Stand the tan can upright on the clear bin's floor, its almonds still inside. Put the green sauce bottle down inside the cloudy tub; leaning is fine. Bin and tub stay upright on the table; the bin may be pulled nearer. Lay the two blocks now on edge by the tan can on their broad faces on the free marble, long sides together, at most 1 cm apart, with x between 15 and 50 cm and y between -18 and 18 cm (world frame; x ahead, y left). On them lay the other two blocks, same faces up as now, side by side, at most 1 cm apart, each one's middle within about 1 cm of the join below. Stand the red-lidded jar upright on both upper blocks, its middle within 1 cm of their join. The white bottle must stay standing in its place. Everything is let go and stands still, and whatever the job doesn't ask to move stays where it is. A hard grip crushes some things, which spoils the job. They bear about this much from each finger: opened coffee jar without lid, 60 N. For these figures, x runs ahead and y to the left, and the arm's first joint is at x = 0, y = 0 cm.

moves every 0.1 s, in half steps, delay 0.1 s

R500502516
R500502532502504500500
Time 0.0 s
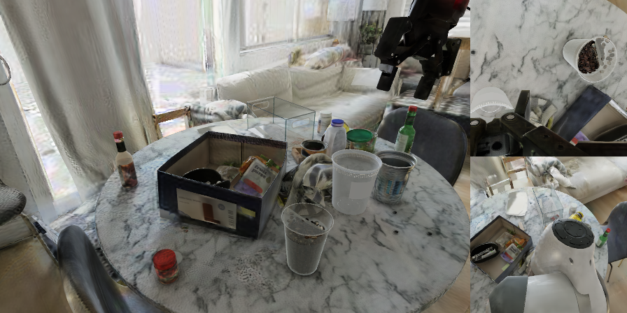C527 R567540369476596485410472467089e643463276

R499512559506510499460
R502520580508514499460
R505530592512520497460
R506536598511524495460
R506540598513528492467
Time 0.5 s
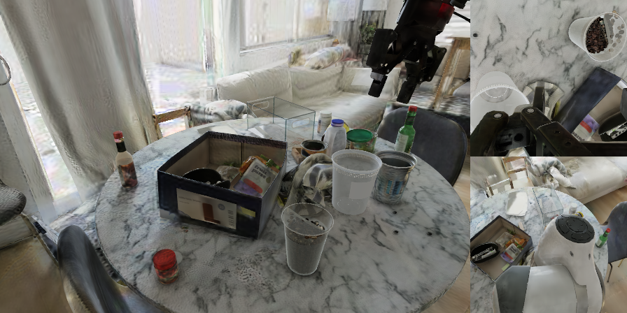C527 R566543378474596491408473472063e640461279

R506540598513530490476
R506540596513532488486
R506540596513534488495
R506540596512536486500
R506540596510536487500
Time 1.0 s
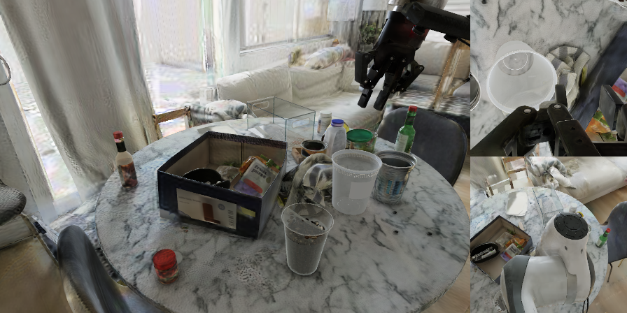C527 R567551395477597503403478488035e633457288

R504540596510536485500
R504542596510536485500
R502542597510538485500
R502544597510538485500
R504544596512540484500
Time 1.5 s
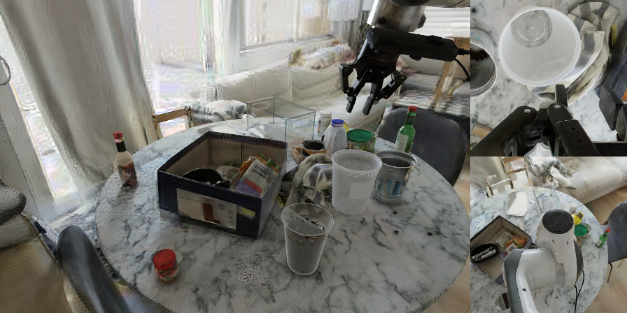C527 R568559411487598514401486508035e623455299

R504544598512540484500
R504544596512540486500
R502546597510538487500
R504548596510538487500
R504550596508538487500
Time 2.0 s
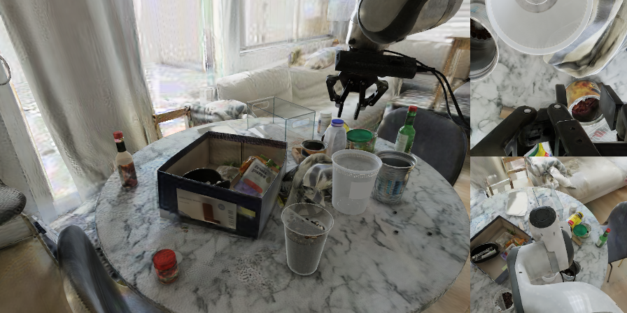C527 R569568428502597523406494533035e614456315

R504552594508536487500
R502554595508536487500
R501556593508534487500
R503556592508534487500
R505558590507532489500
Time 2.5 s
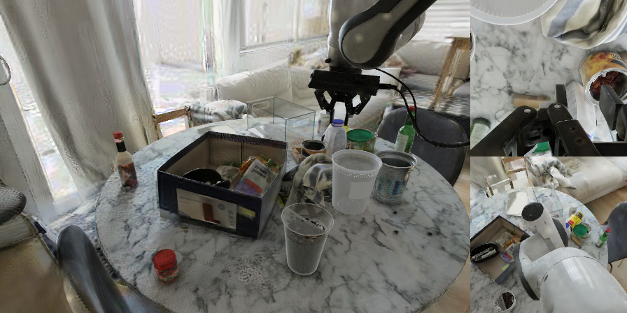C527 R570577441513596526414499550035e609460330

R509556590507530489500
R509556590507528491500
R508554584505526491500
R506540564503520492500
R505534554503516494500
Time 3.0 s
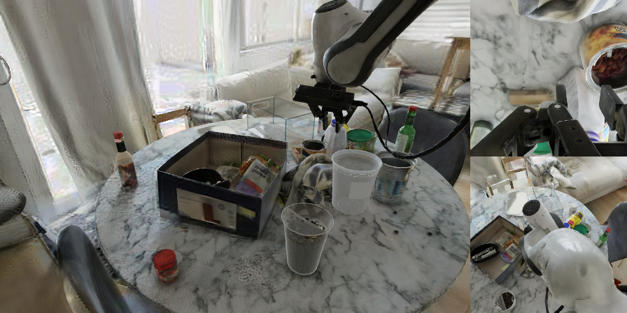C527 R570588455521594526423499564035e603467345

R504528548503514494500
R505522542501512494500
R507520537501512494500
R506514530501510494500
R505514524501508494500
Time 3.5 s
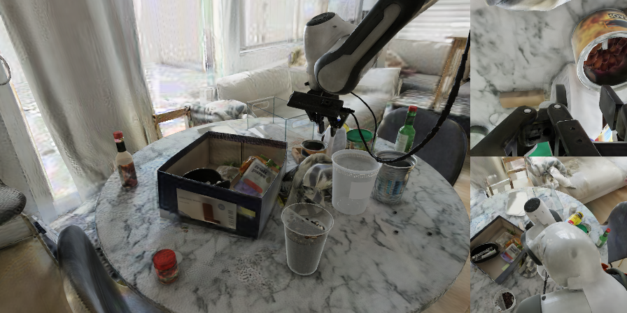C527 R570594462523594525427499569035e600473353

R504512518501506494500
R506512515501504494500
R508512515501504494500
R508512517501504496500
R508508513501504496500
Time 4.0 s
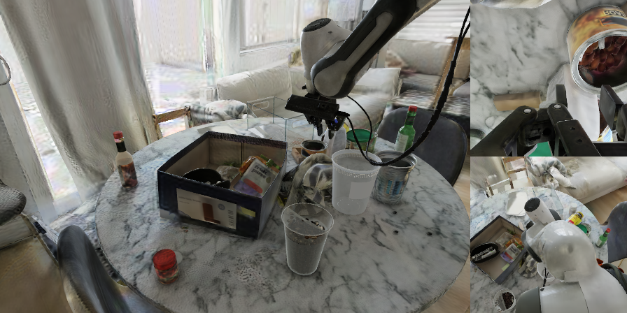C527 R570597465524594525429500570035e599476356

R507504511
R505500507
R505498505
R507496505
R506496503
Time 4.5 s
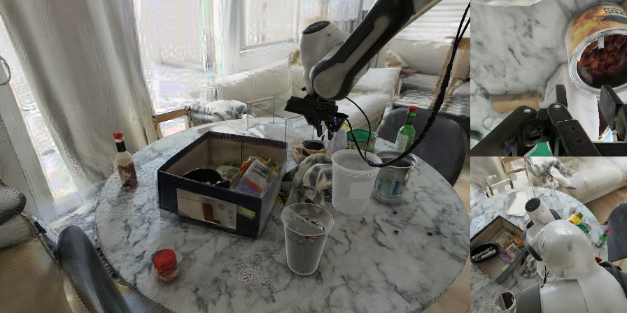C527 R570598466524594525429500570035e599477357

R506498503
R504498501
hold
hold
hold
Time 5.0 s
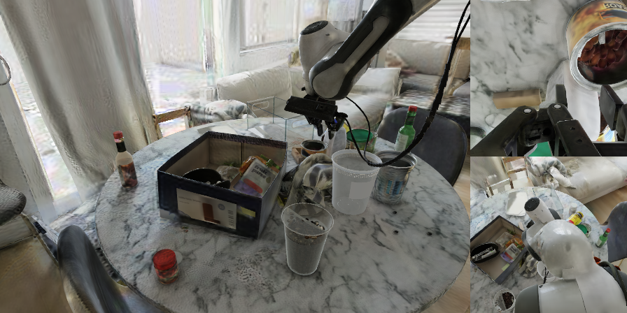C527 R571597466526593525430501571035e598478357

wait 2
R500518498
R502534500
R502550500
R498558502
R495556505
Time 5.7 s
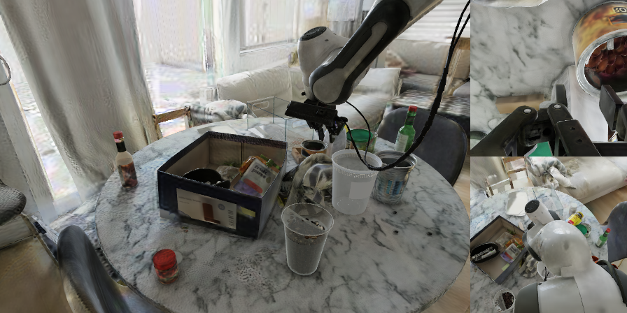C527 R572603465528593524430503572035e597479358

R493550507
R493540507
R493534509
R493522509
R493512507
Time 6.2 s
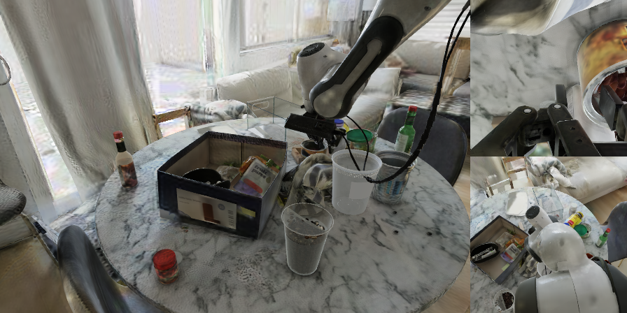C527 R572611465528593524430503572035e596483361

R493504507
R493500507
R493500505502498504466
R495502505502498504466
R496502502502498502469
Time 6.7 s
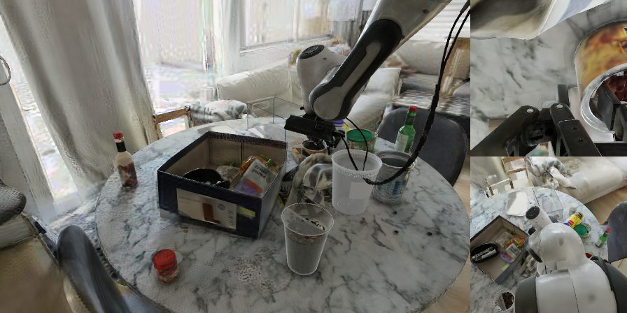C527 R572611466527593524430502571022e595484362

R498504500500500502478
R500502498500500500488
hold
R501486492
R502470486
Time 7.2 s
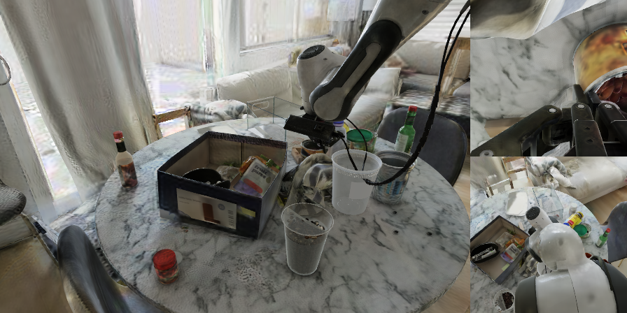C527 R571611467527593525430501571005e595483362

R502456486500496500496
R501440488498494500496
R499428492498488498496
R499424494496482499496
R496420497494476497496
R494416499491472495496
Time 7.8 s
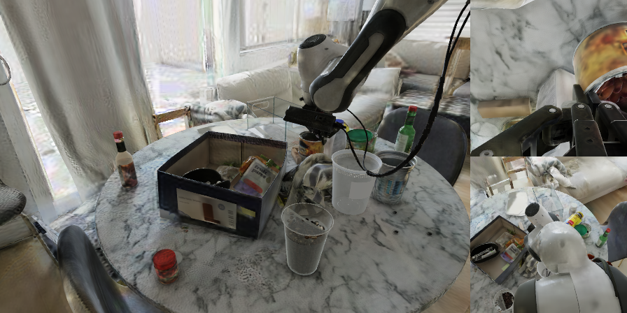C527 R570602470525592529425499566005e597480359

R491410507489466495496
R486404516489460495496
R483400528489454495496
R482398536489448493496
R483402542491446493496
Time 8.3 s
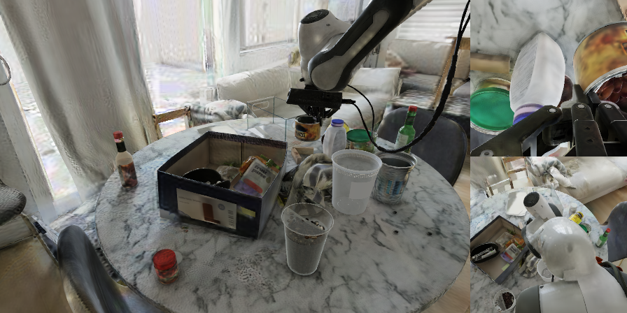C527 R567588475522592533412503548004e599477356

R484408548493444493496
R485418556495444493496
R483428562495444493496
R483444573497444492496
R480460583497444494496
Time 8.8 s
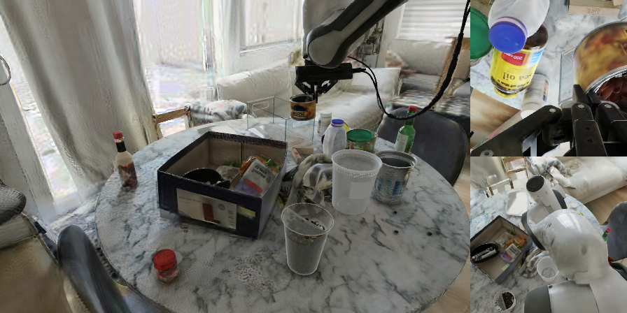C527 R564573486515590540402509515004e602477358

R477480591500446496496
R474492600500448498496
R471498606502450500496
R468502605502454500496
R472500584502466502496
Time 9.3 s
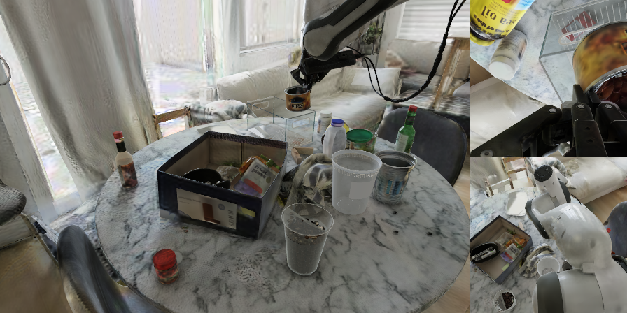C527 R561570502505589545403515482004e603485366

R475500574500474504496
R476498563499478504496
R479494555499480504496
R484494548497482504496
R490494537497486504496
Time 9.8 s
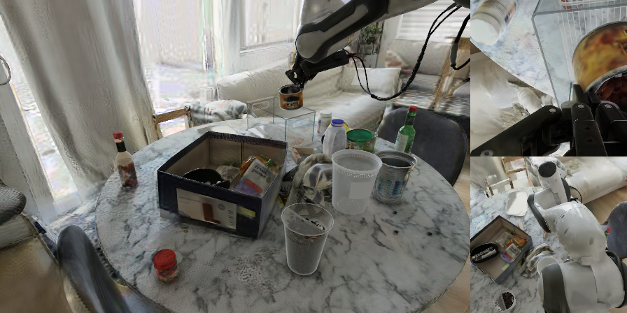C527 R556571513500588548406517470004e603496373

R494496531497490504496
R495496525495492505496
R494498521495492505496
R494498521495492505496
R494500521495492505496
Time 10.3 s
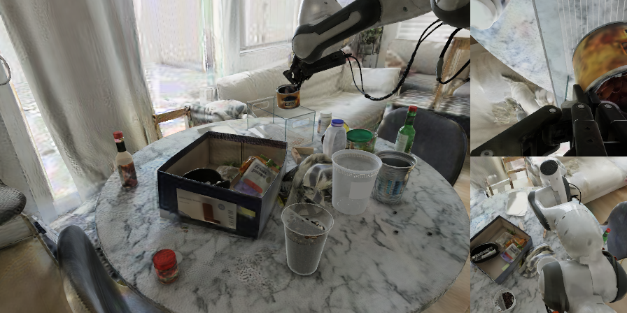C527 R555572517498588548407517466004e602502376

R496498517495494505496
R497496510495496505496
R497492504495496505496
R498490500495496505496
R498490498494496503496
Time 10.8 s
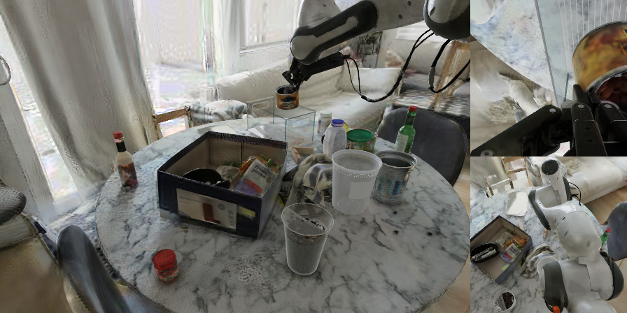C527 R555573520497587548408516465004e602506378

R500490498494496503496
R500490500494496503496
R500494500
hold
R504502501
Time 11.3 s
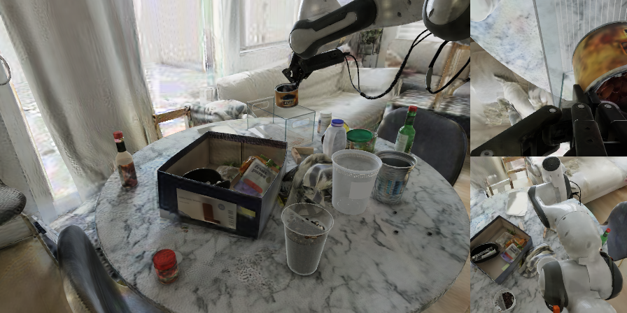C527 R554572519496589546408514463004e601507378

R504504500
hold
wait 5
R500516498
R502532498
R501558496
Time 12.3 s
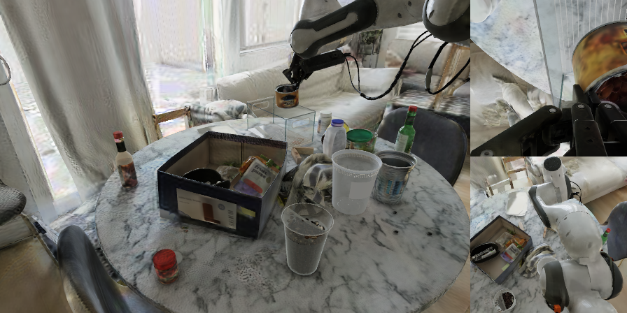C527 R555573519495589545408514463004e602508379

R500578498500500500496
R502588498
R504592500
R504586501
R504580503
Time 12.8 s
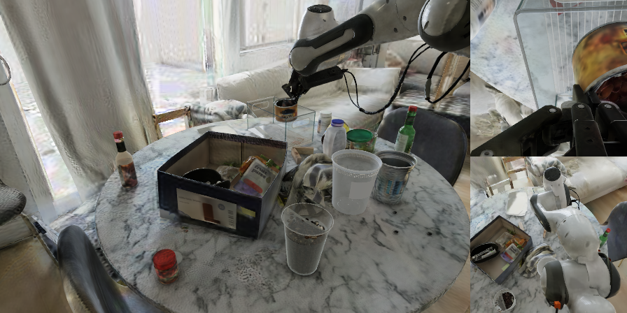C527 R554589518494590543409512461004e602512380

R504564503
R503552506
R501544506503502496496
R501540506503502496496
R499538508506502497496
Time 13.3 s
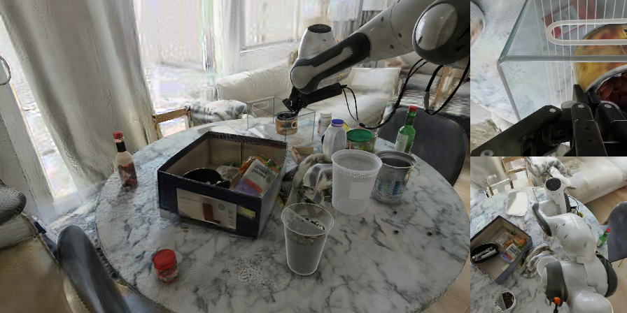C527 R555599517494590542409512461004e602517382

R499538510506504497496
R499538512506504497496
R497536512506504497496
R497524512508504497496
R496512513508504497496
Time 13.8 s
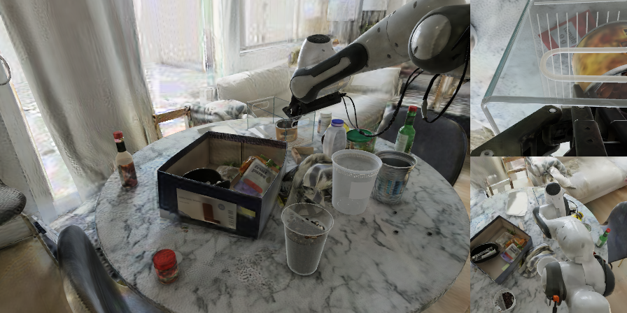C527 R555606517494591542409512461004e601520382

R497504512508504497496
R497500512506504497496
R499500510506504497520
R499502510506504497520
R499502508506504499518
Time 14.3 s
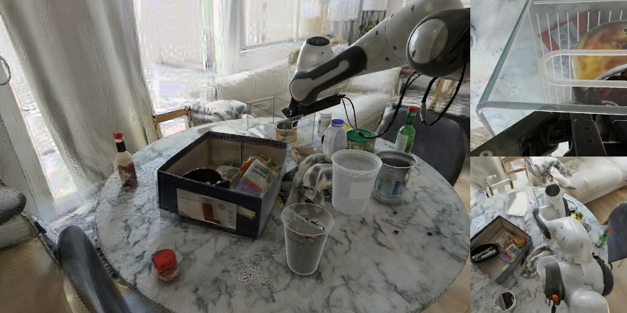C527 R555607518495590543409513461015e601522382

R499504504504502500509
R500504502
R504504501
R504478501
R502456502
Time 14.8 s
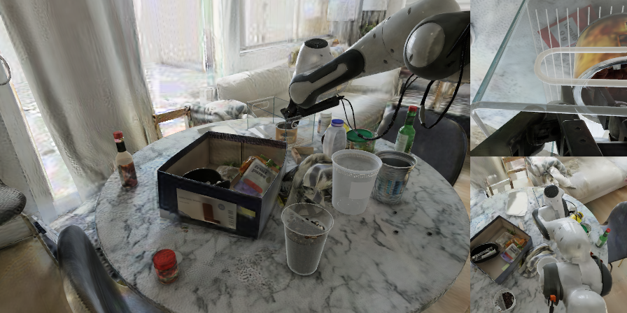C527 R554607518495589545408514463025e600522382

R502430500
R501412494
R509400473490490497531
R516398454481482496531
R523416427473472495528
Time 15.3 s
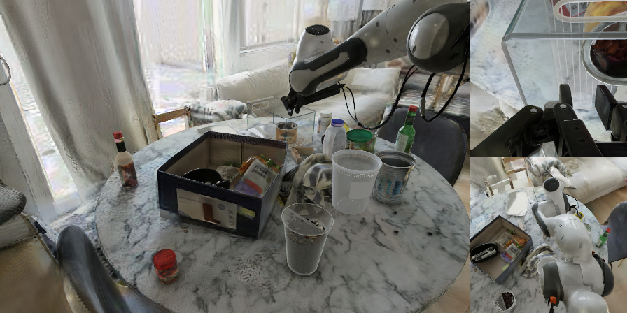C527 R555595521495588547408515463032e601518381

R529438406467464494519
R529464388465458492510
R525480376463454492500
R520498369465450492500
R518508365465448490500
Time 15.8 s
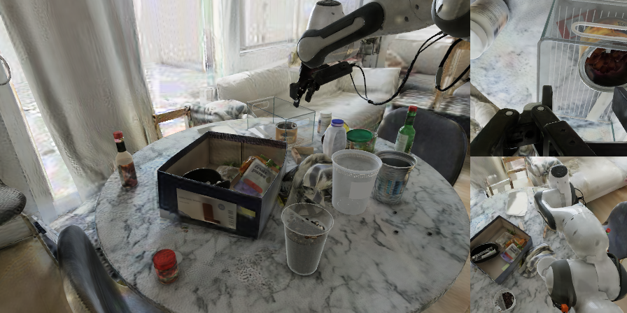C527 R561585510493595531419513442056e607505379

R514524371469446492500
R511536378471446491500
R505552393473446495500
R500562405477448497500
R495568424482450502500
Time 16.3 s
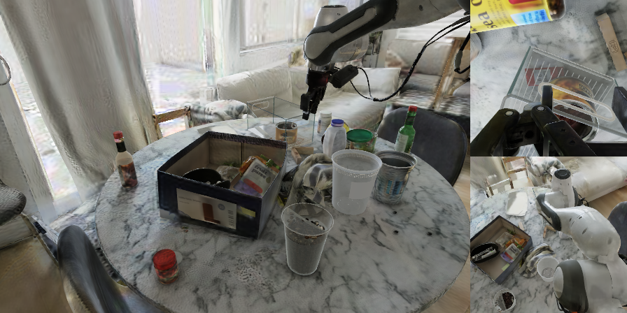C527 R564595495494599516440509420056e611500377

R491566441485456506500
R489548457489466509500
R484542470493472509500
R481534478495476511500
R479530480495480511500
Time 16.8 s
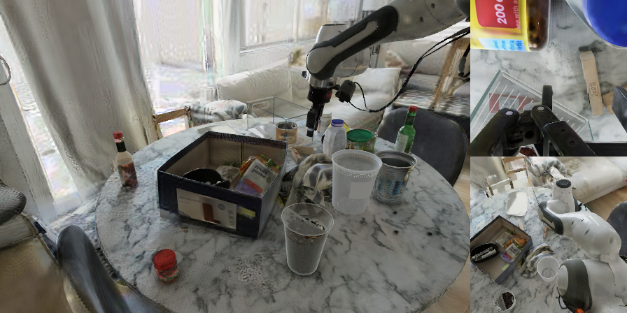C527 R565606489493599509454505411056e613502378

R480526482495482511500
R480516486495484511500
R481510490497488510500
R479508493497490510500
R479508494497492510500
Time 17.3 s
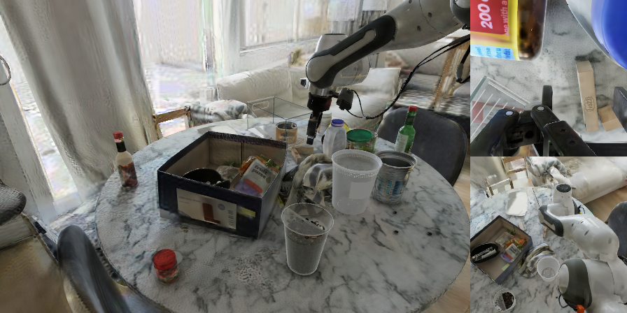C527 R565612488492599507460503409055e613505380

R479508494497492510500
R479510494499492508500
R479504494499492508500
R479498494499492508500
R481494496499492508500
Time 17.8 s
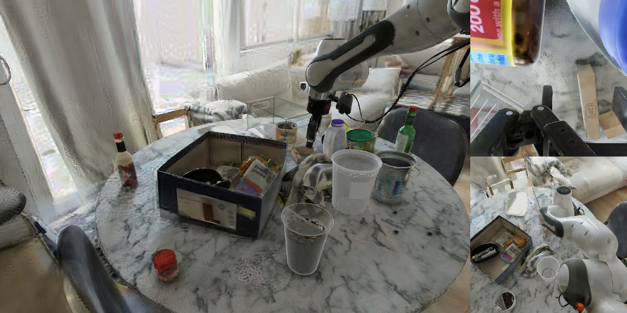C527 R564615488491599507460503409055e613507380

R481490496499492508500
R481490496499492508500
R481490494499492508500
R483492494499494508500
R489494495499496506500
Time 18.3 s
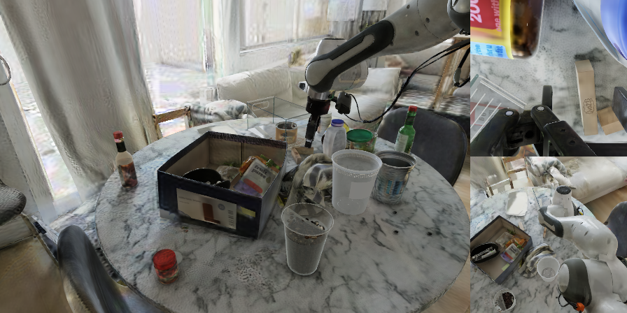C527 R562614488489599507462502407055e613507380

R498498496
hold
R501502496
R500502496
R500500496
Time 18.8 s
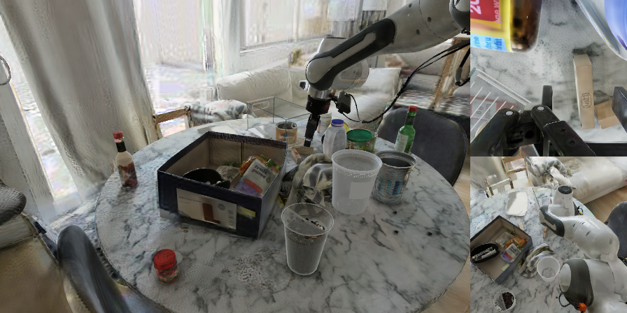C527 R562614488487599506463501407055e614507380

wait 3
R503500492497502494500
R504500485497502490500
R504502487497502490500
R505502489497502490500
R507508493497504490500
R509514495497504490500
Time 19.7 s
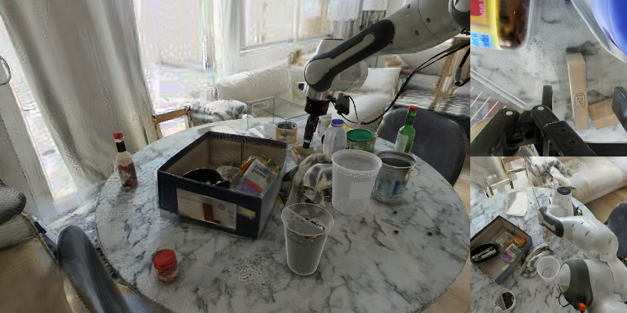C527 R561615486487599505464500407055e613507380

R510514497497504490500
R510518497499504492500
R508518499499504492500
R508518503499504492500
R507520505501504492500
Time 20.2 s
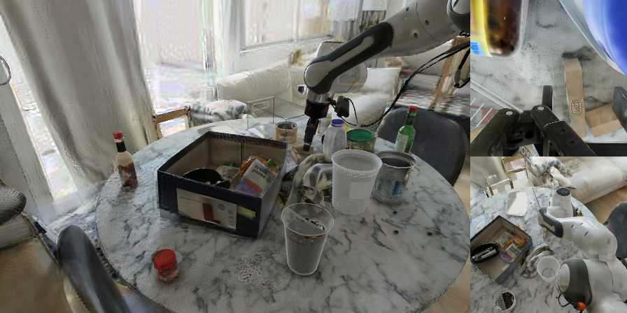C527 R561617485488599504464499407055e613508381

R505522507501504492500
R505518509501504492500
R503512512503504494500
R504508514503504494500
R506504515503504494500
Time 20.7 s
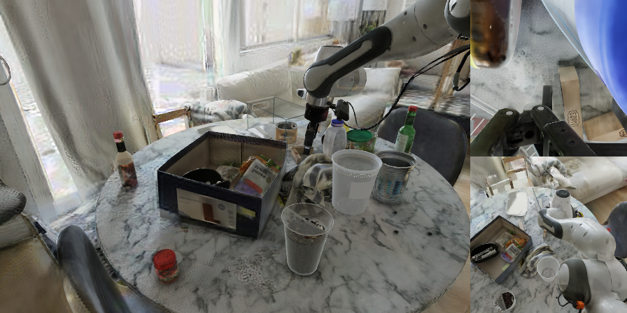C527 R561620484488599503464498407055e613509381

R506504513503504494500
R506502513503504494500
R503502512503504494500
R501502510503502494500
R501502508
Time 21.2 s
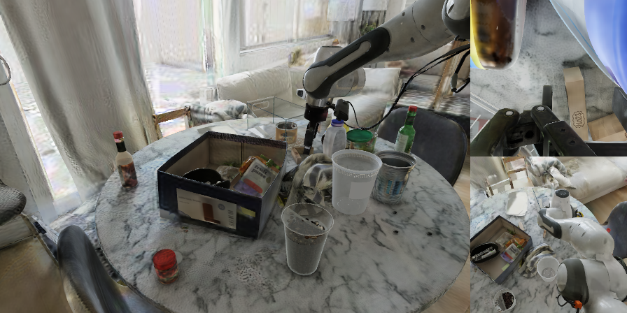C527 R562620485490599504463500407055e612509381

R502502504
R504502501
R504500500
hold
hold
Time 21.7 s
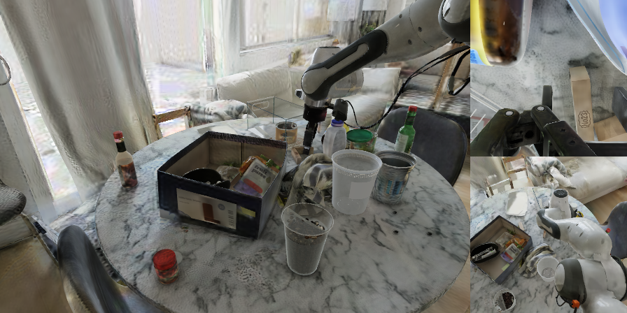C527 R562621486492600505462502407055e611510381

hold
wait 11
R500500498500500500460
R500500500500500500460
R500500500500500500460
R500500500500500500460
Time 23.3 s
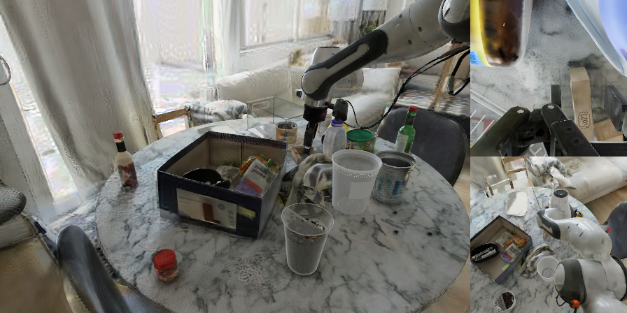C527 R562621486492600505462501407034e611510381

R500500500500500500467
R500500500500500500476
R500500500500500500485
R500500500500500500486
R502482500500500500486
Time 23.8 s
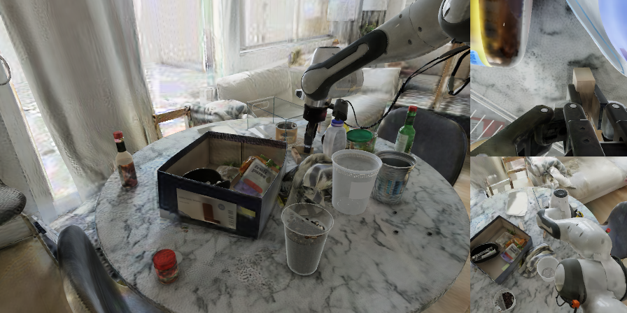C527 R562620486492600505463501407015e611509381

R504462501
R506440497502500500490
R507422493504502500490
R503410471508502497490
R498404450509502495490
R491410429513502492490
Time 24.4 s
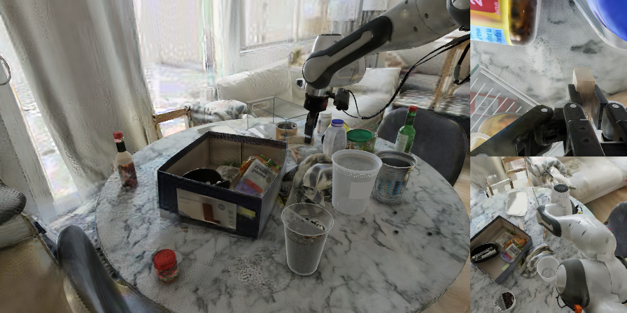C527 R561608486492599508462504408015e612502377

R490416419515504492490
R491428410519504492490
R493436406519504492490
R492444404521504489490
R494446402523506489490
